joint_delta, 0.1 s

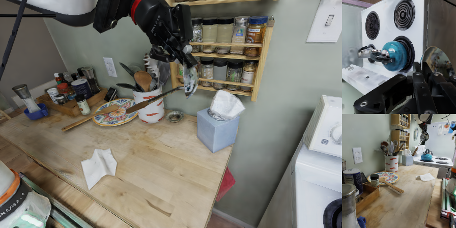R joints -22 -19 -9 -129 -57 113 -2, 335 -411 401, -23 -73 -64, 1 65 -76, 7. Camera 34 -547 513, 69 44 -58, 48 -87 -8

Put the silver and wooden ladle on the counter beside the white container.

R504548483505548513488493
